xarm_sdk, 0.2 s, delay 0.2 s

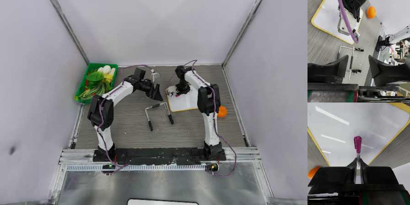R 443 -203 41, 3 1 -100, 92 38 3, 9. L 332 -7 155, 0 -87 -49, -70 -35 63, 68. Camera -171 11 954, 50 2 -86, 0 -100 -2
right.set_servo_cartesian([443.1, -203.1, 41.0, 178.3, 0.4, 112.4])
right.set_gripper_position(85)
left.set_servo_cartesian([331.8, -7.2, 155.5, 128.1, -37.3, -25.7])
left.set_gripper_position(646)

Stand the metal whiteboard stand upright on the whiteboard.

right.set_servo_cartesian([437.9, -205.9, 25.1, 180.6, 0.4, 113.3])
right.set_gripper_position(0)
left.set_servo_cartesian([331.1, 19.7, 130.6, 143.0, -32.7, -49.2])
left.set_gripper_position(717)
